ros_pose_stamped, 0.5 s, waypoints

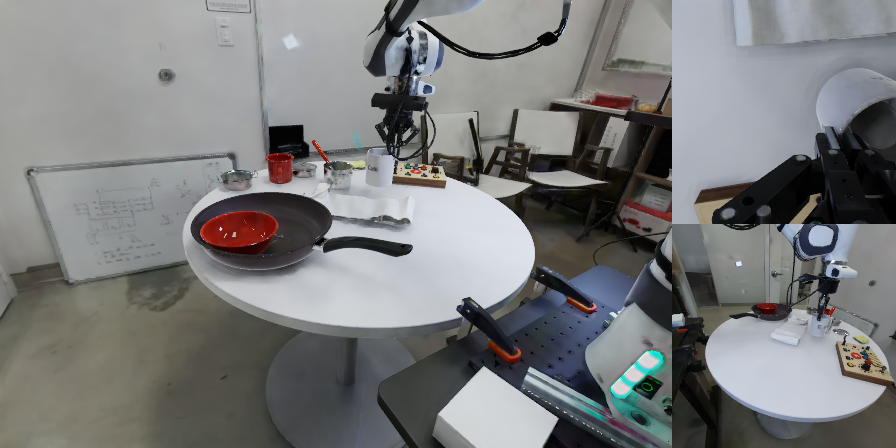R 713 -184 133, 0 2 -100, 79 61 1, 7. Camera -29 480 417, 75 -47 -47, -52 -85 3
pose: {position: {x: 0.7132, y: -0.1837, z: 0.1330}, orientation: {x: -0.439, y: -0.898, z: -0.008, w: 0.003}}
gripper: {position: 0.0066}

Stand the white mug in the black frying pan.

pose: {position: {x: 0.7120, y: -0.1856, z: 0.1701}, orientation: {x: -0.438, y: -0.899, z: 0.005, w: 0.002}}
gripper: {position: 0.0000}
